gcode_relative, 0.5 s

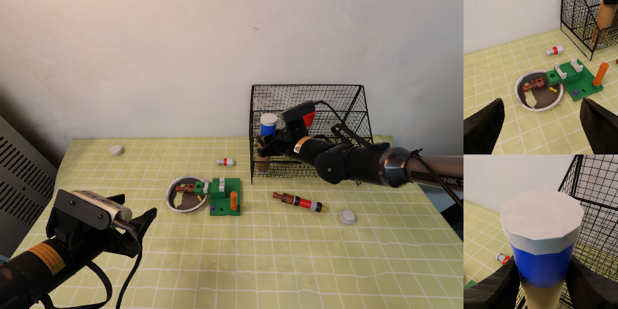R 430 -66 187, 79 43 -43, 48 -88 1, 40. L 203 217 209, 82 -30 -49, -37 -92 -7, 69. Camera 20 22 548, 69 2 -73, 1 -100 -2

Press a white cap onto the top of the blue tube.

T1 G91 G1 X0.4 Y0.2 Z-0.3 A0.0 B0.0 C0.0 S0.0
T2 G91 G1 X0.0 Y0.0 Z0.0 A0.0 B0.0 C0.0 S68.9
